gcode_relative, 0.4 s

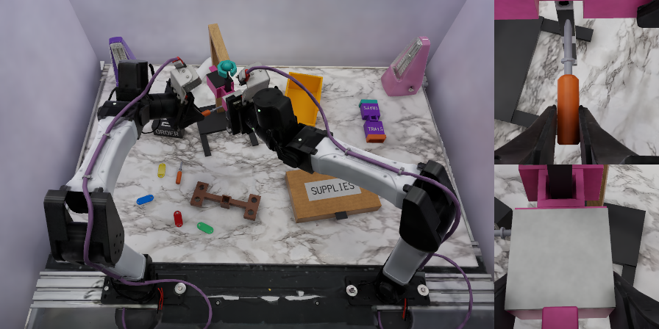R 381 72 246, 83 49 -28, 50 -86 -1, 50. L 380 170 225, 45 -78 -43, -86 -50 1, 13. Camera -175 60 936, 50 -1 -87, 0 -100 1

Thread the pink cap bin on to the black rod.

T1 G91 G1 X0.0 Y0.0 Z0.0 A0.0 B0.0 C0.0 S38.4
T2 G91 G1 X0.1 Y-3.5 Z0.6 A0.0 B0.0 C0.0 S0.0
